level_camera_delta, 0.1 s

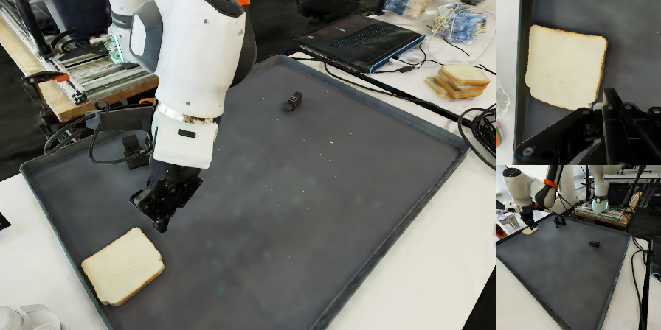R -133 421 270, -31 92 -25, 55 39 74, 1. Camera 466, 2 72 70, 100 -3 0

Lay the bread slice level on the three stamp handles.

R499503501493516493499
